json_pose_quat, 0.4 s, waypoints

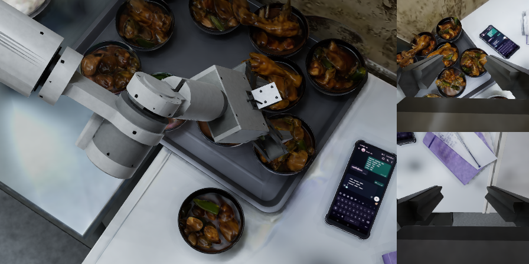R 406 -474 178, 3 1 -100, 0 -100 -1, 74. L 600 -64 153, 49 -24 -84, -58 -81 -10, 72. Camera 236 -162 1043, 29 19 -94, 55 -84 0
{"right": {"position": [0.406, -0.474, 0.178], "rotation": [0.006, -1.000, -0.002, -0.014], "gripper": 0.074}, "left": {"position": [0.600, -0.064, 0.153], "rotation": [0.038, 0.908, -0.308, 0.283], "gripper": 0.072}}

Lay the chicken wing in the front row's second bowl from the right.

{"right": {"position": [0.405, -0.474, 0.178], "rotation": [0.005, -1.000, -0.002, -0.014]}, "left": {"position": [0.672, -0.012, 0.156], "rotation": [0.138, 0.791, -0.482, 0.351], "gripper": 0.074}}
